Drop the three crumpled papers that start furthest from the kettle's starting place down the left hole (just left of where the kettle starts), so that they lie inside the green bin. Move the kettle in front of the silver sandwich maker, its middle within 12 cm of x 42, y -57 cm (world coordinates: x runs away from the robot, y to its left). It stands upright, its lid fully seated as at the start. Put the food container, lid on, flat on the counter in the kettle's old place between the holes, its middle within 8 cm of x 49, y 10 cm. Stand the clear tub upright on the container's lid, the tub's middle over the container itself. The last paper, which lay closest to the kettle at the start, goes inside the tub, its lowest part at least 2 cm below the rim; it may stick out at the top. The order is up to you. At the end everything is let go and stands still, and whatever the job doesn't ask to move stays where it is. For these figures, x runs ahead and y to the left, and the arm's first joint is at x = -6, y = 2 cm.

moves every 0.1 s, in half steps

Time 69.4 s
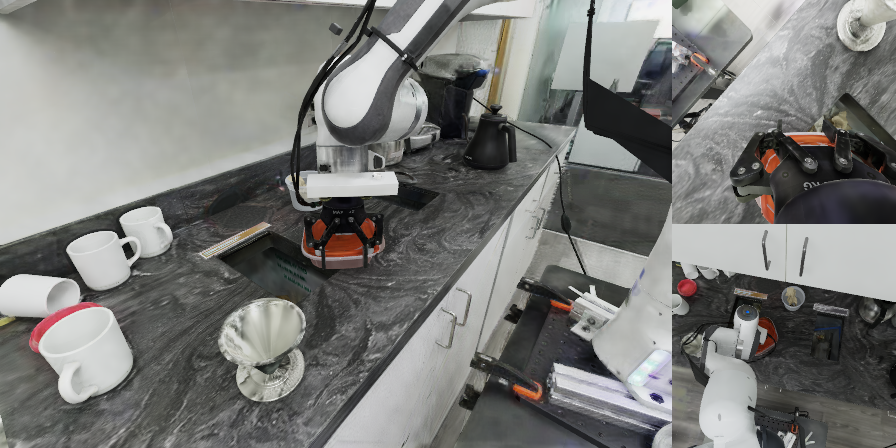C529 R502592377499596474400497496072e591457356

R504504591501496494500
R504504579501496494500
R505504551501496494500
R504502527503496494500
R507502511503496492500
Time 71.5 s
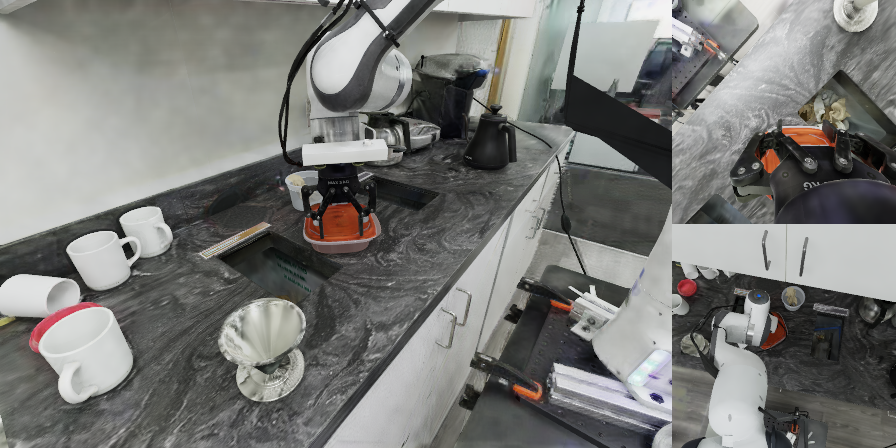C529 R501584389502597475400501494072e591458359

R507424602535484509460
R502434635549474513460
R494440653556466518466
R485446659559458526475
R483450661559454530484
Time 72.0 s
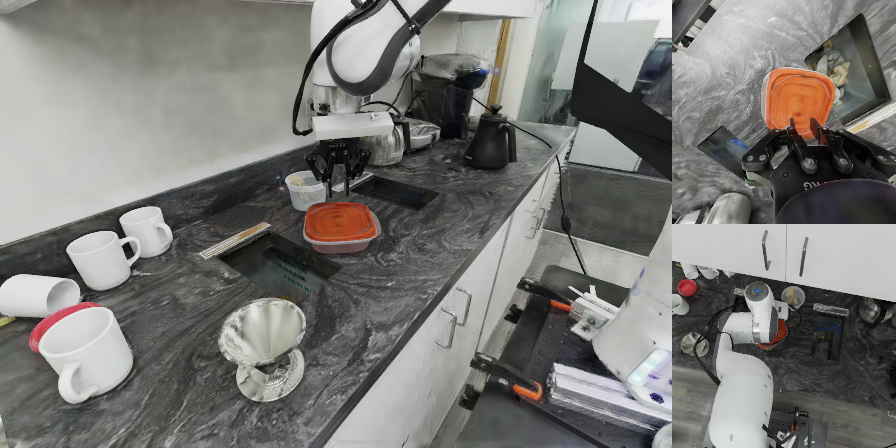C529 R499571418495600508403497477030e596455358

R482460663554452531493
R484468663550452531500
R481490661541454528500
R474510662533458525500
R468538647520466517500
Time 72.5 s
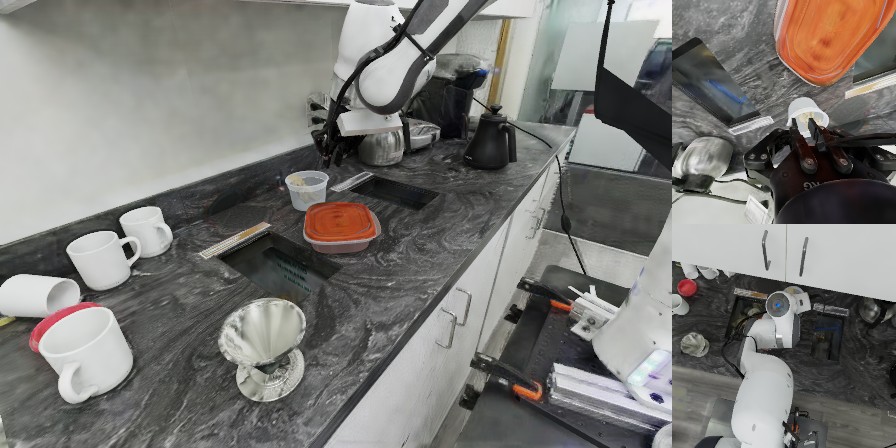C529 R496566449474591532413492451026e595457363

R462554636509476511500
R462542592501484506500
R463524554499490506500
R469506522501492506500
R477496505501494506500
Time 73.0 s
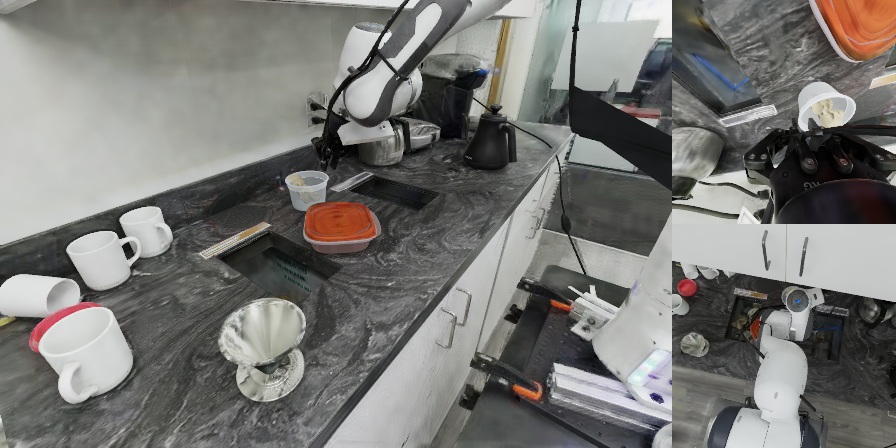C529 R493574463471590532416492446026e589464374

R486492500501494506500
R492492501499496506500
R496494501499496506500
R500496502
hold
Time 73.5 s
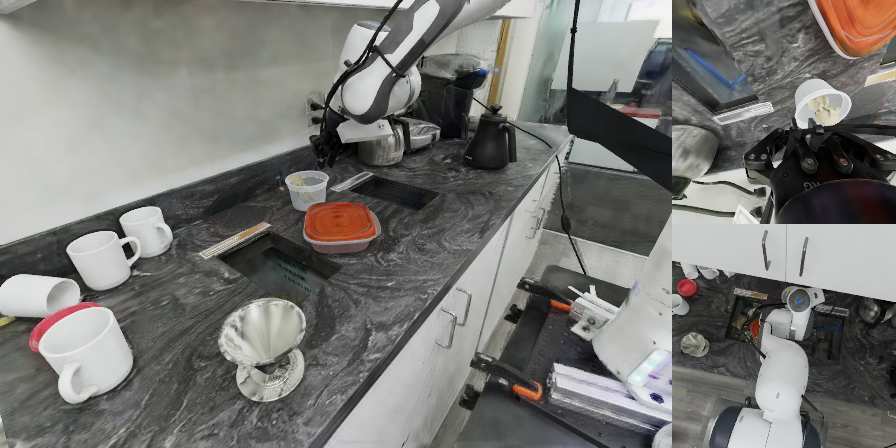C529 R491572463468590531418490444026e589464374

hold
R501502496
R501504494
R503504496
R504504497
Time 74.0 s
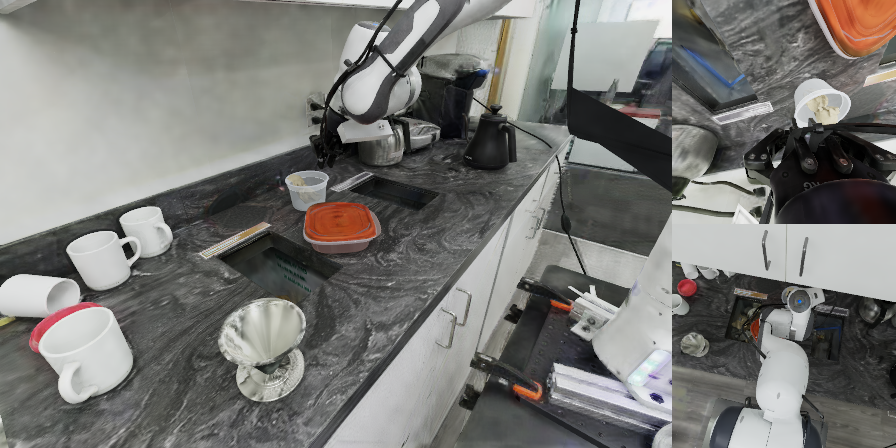C529 R491572463467589531418489444026e589464374

R502502498
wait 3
R490508517
R479516534
R479538534
R480558530
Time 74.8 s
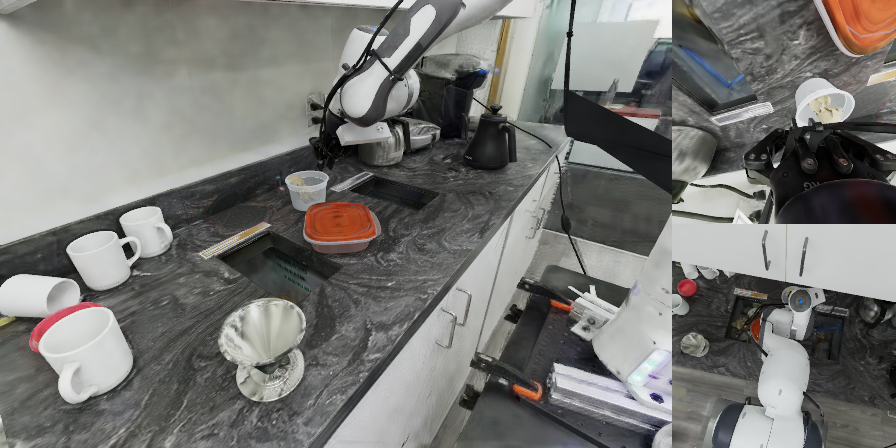C529 R491574464467589530418489444026e588465376

R485566522
R487564519
R488540517
R490520517
R490504515
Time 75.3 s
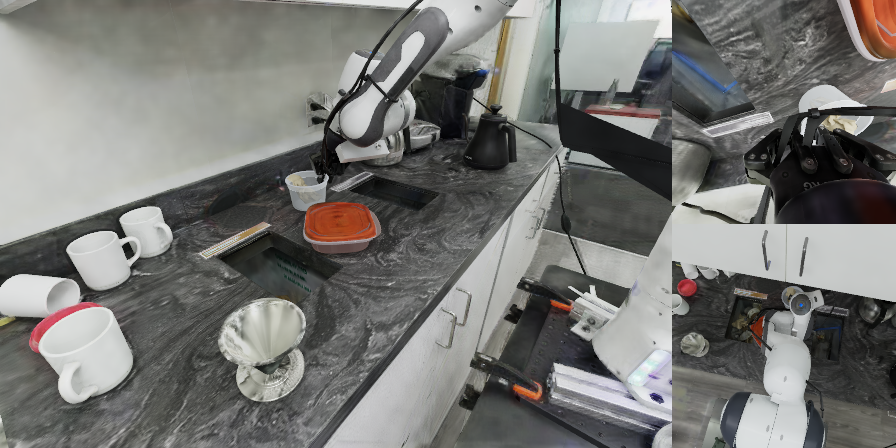C529 R490584466467590530418488444026e584470380

R490496513
R492496511502500498474
R492498511502500498474
R495500507502500498476
R495504505503500496486
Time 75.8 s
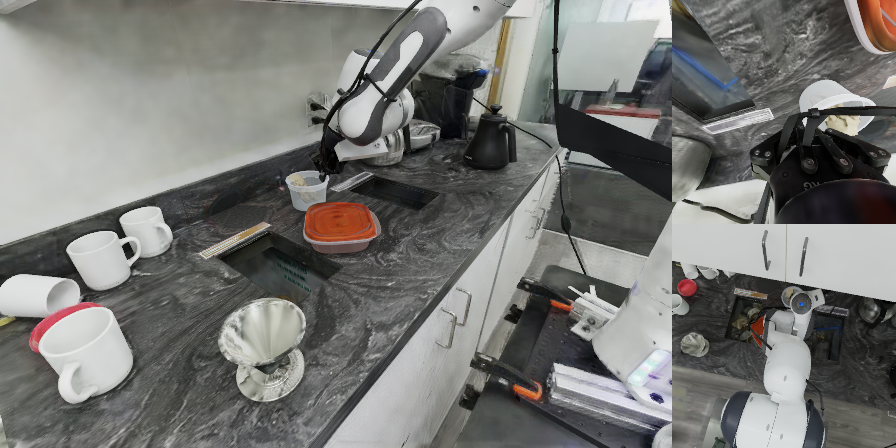C529 R489583467467589531418489444005e584470380

R496504501500500498495
R498504498500500498495
R502506498498500498495
R504506499
R504506499
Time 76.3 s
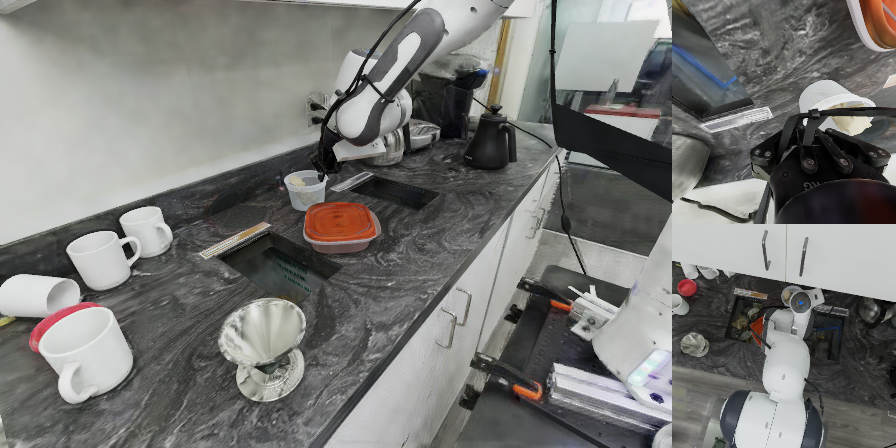C529 R488583467467589531418489444005e583471380

R504504499
R504504499
R504504497
R504504497
R504504497
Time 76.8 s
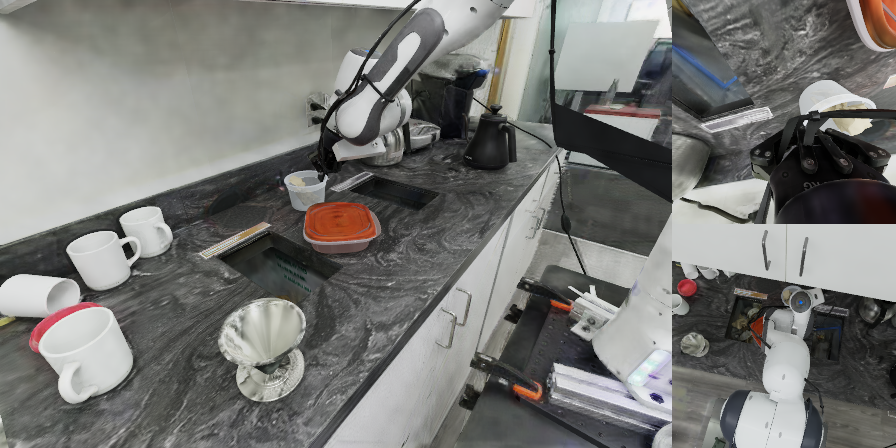C529 R488583468467589531418489444005e583471380

R504504497
R510470489500498500495
R516434484500496500495
R534404456500490500495
R549376432502484500495
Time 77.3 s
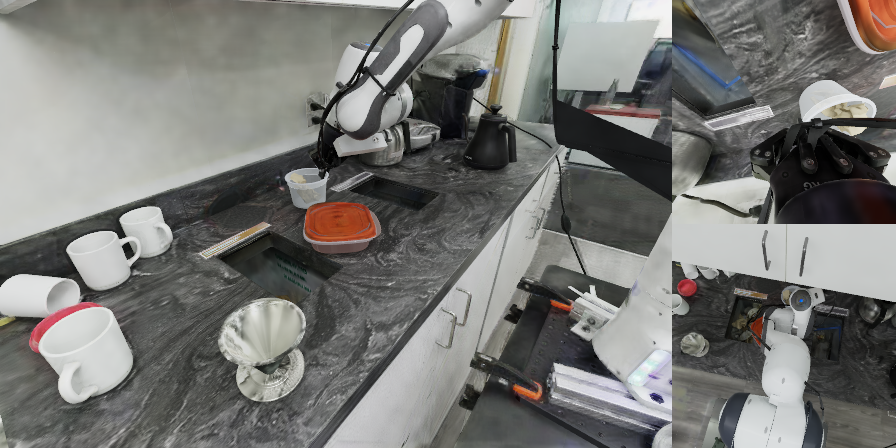C529 R489581467468590530418490443005e584470379

R562370399502480502495
R569374376502478502495
R570404354499476504495
R570430342499476504495
R572466338501478504495
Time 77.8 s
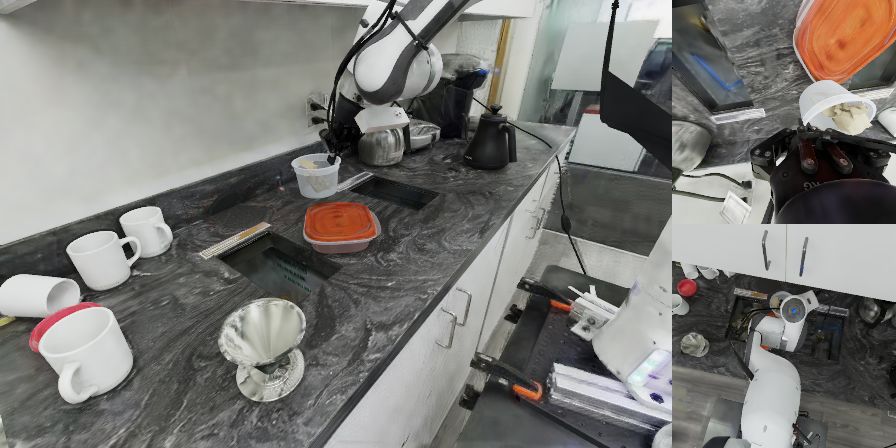C529 R497565446465590524427490432005e599456364

R573488342504480503495
R566508370505488505495
R556516395507494507495
R539510435507498507495
R525498467507498507495
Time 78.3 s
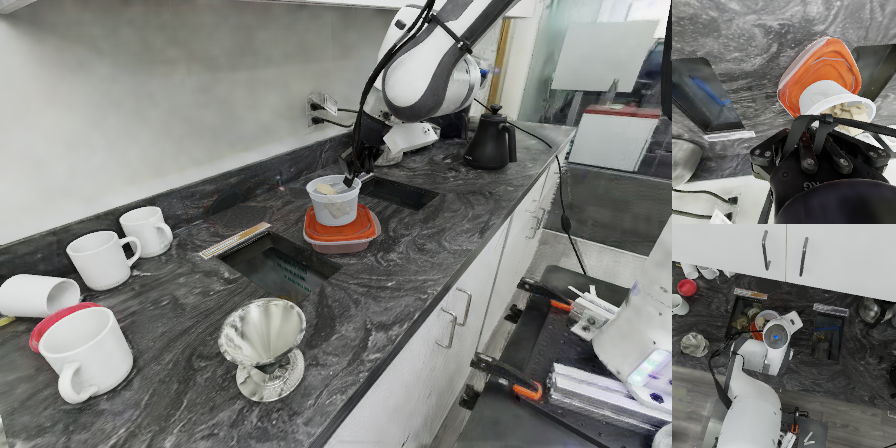C529 R506570425464591521432490427005e606452352

R514488488507500509495
R509492493505500507495
R507496495505500507495
R507500495505500505495
R507500495503500504495
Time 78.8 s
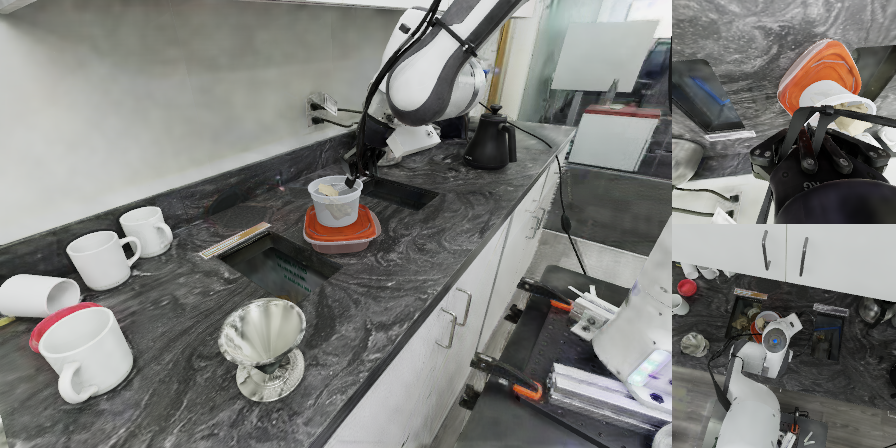C529 R507570424463590522432490428005e606451352

R507500495503500504495
R507500495
R507500495
R505500495
R505500495
R505498495
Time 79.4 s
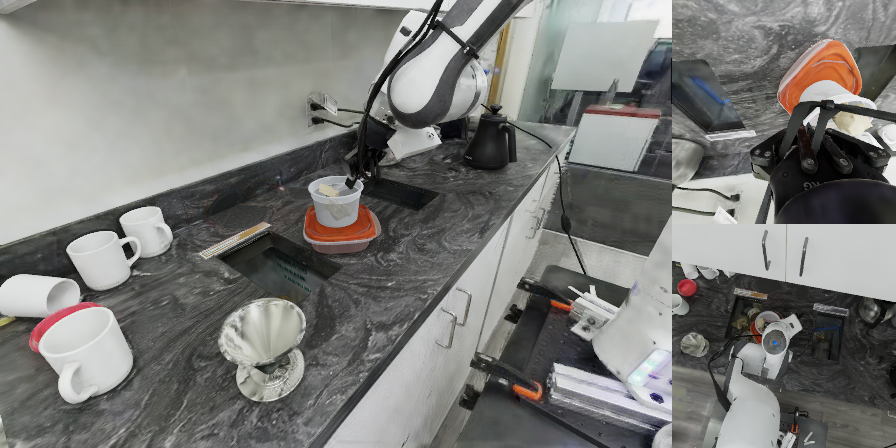C529 R507571424462590523432490428005e606451352

R505498495
R505498495
R505498495
R503498496
R503498496
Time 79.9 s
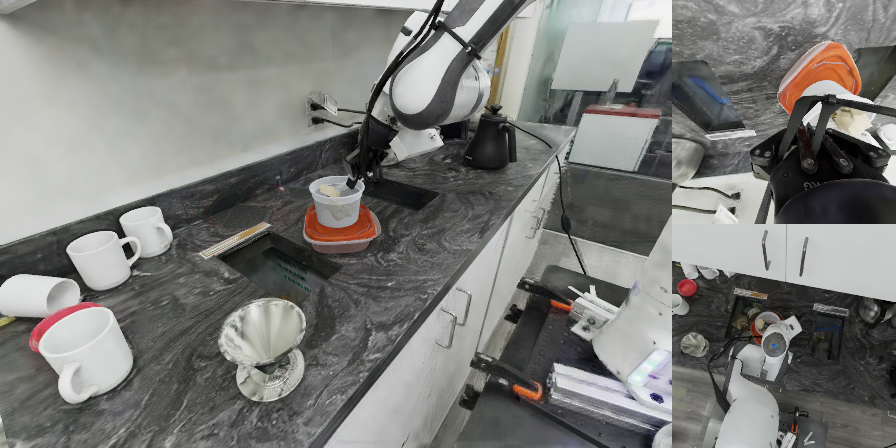C529 R507571424462589523432490427005e607451351

hold
hold
hold
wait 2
R498498502500500500518
R498498502500500500518
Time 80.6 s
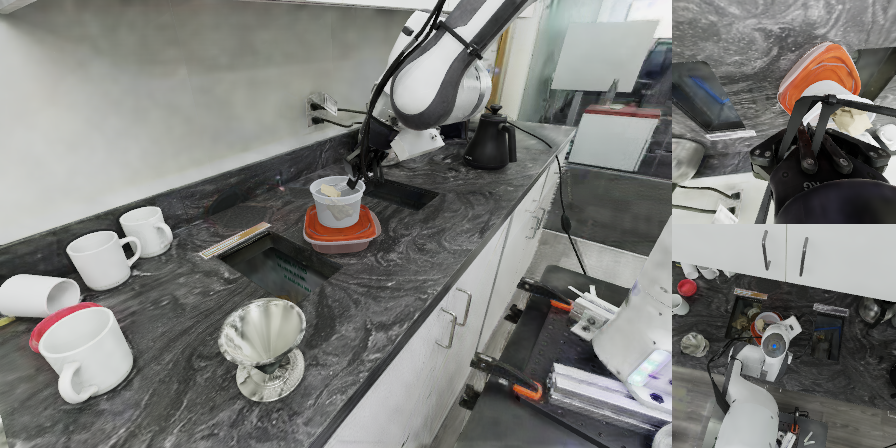C529 R508571423462589523432490427010e607451350

R498498502500500500517
R496494503500500502509
R502454498
R511420489
R533394476495500493500
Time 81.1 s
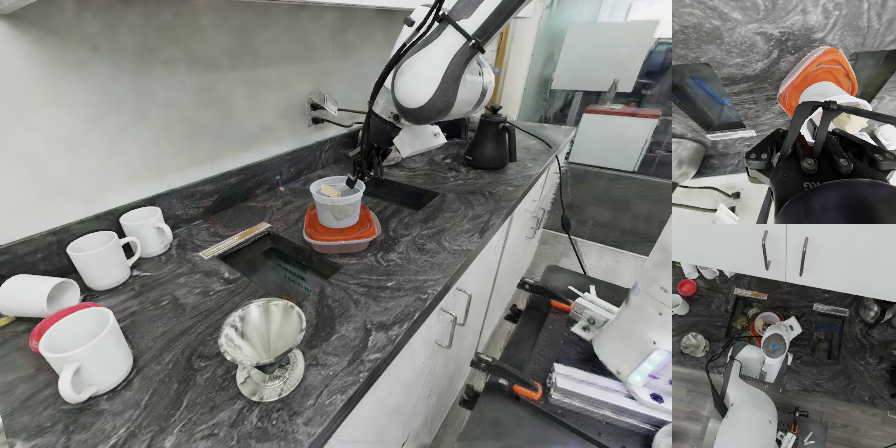C529 R509568422462590522433490427023e610451348

R555378465488498486500
R579394456486498484500
R597416456486500486500
R575450470491500491500
R549476482497502496500
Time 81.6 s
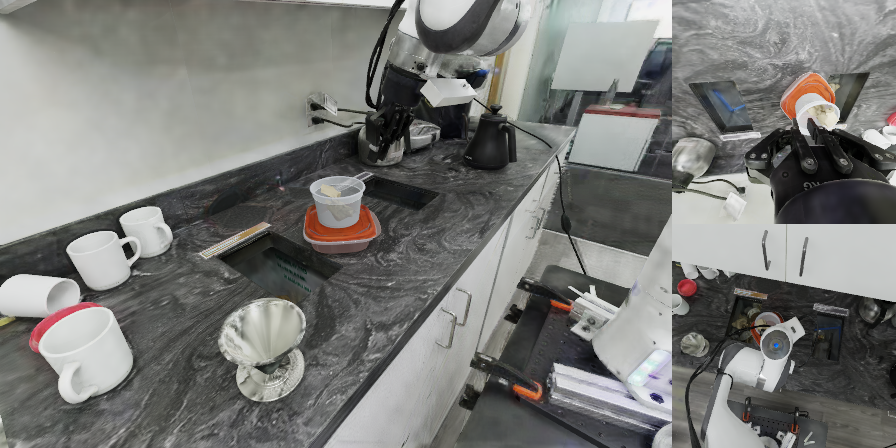C529 R520553415470594514433490427023e623449333

R523492493
R510500499
R506500503
R503498504
R501496504
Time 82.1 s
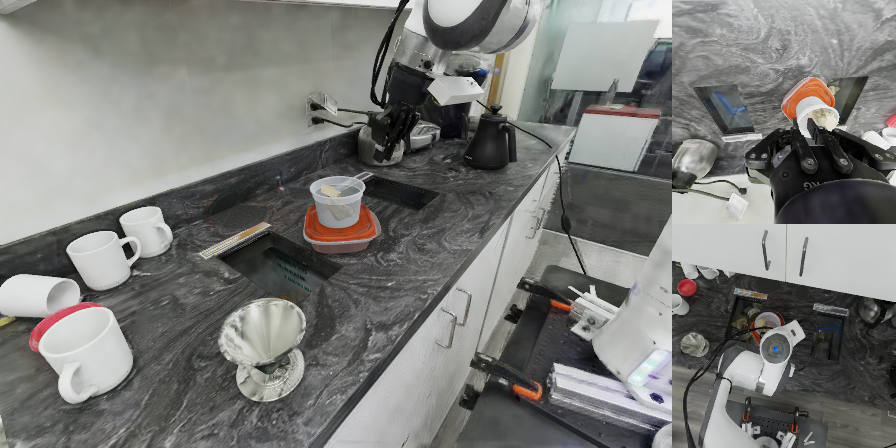C529 R523552414471595514433490427023e625450331

R501496504
hold
hold
hold
hold
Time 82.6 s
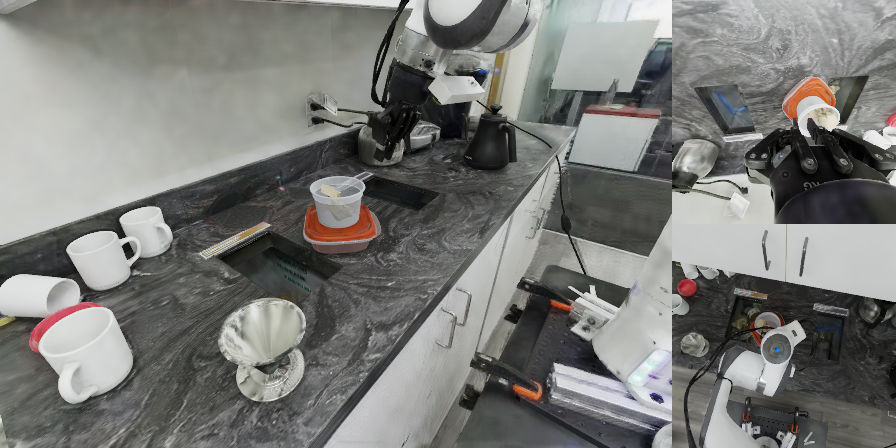C529 R523552414471595514432490427023e625450331

hold
hold
hold
hold
hold
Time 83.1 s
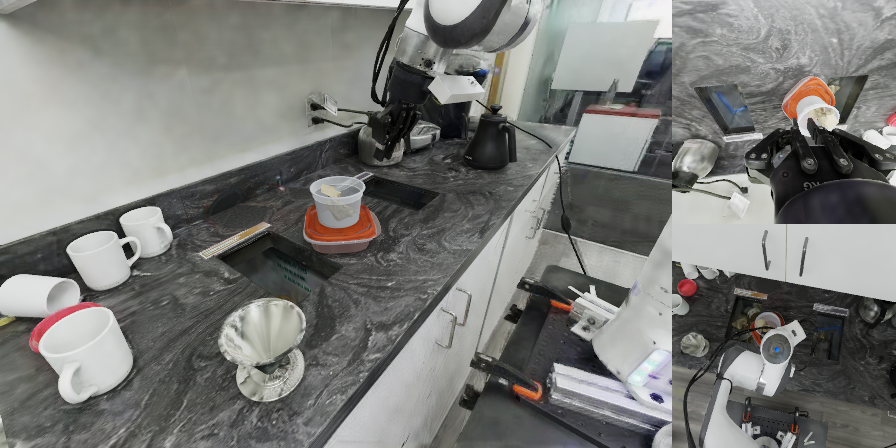C529 R523552414470594514432490427023e625450331

hold
hold
hold
hold
hold
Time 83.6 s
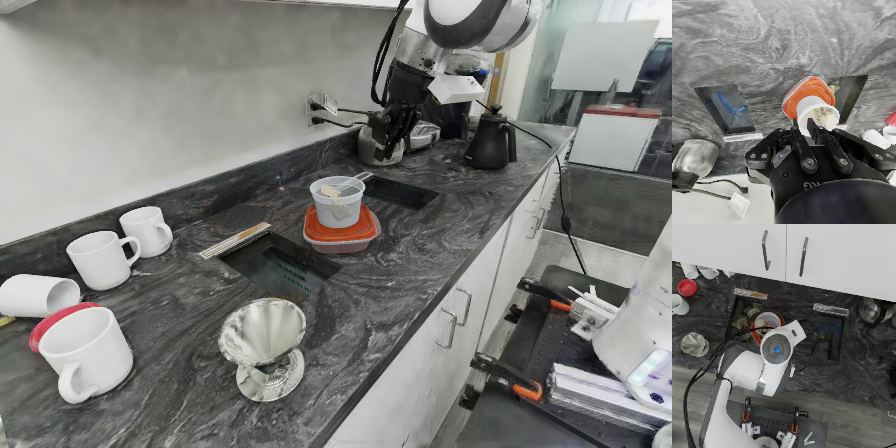C529 R523552414470594514432490427023e625450331

done
